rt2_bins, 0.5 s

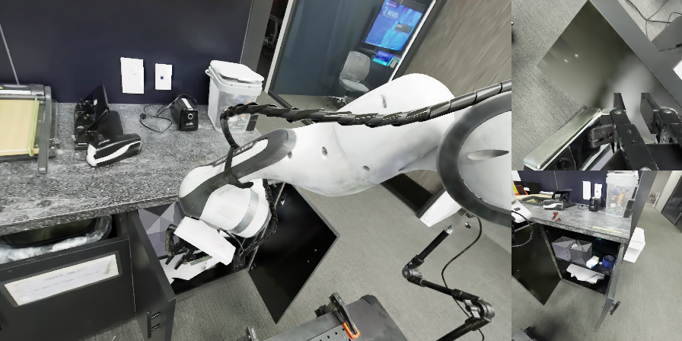R 560 283 -47, -6 47 -88, 48 79 38, 24. Camera 185 362 566, 69 -43 -58, -36 -90 24

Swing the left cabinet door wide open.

0 131 114 158 129 128 128 85
